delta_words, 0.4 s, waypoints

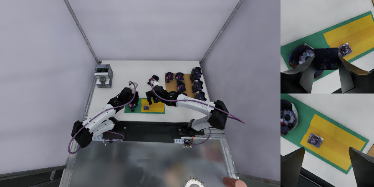R 74 814 393, -38 72 58, 89 10 45, 87. L -63 831 401, 46 62 63, 88 -22 -42, 41. Camera 966, -3 88 47, 100 3 0

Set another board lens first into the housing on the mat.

R right 4 down 2 near 1 tipaway 1 tipright 3 open 1 L left 36 down 22 near 6 tipnear 18 ccw 33 tipright 4 close 12
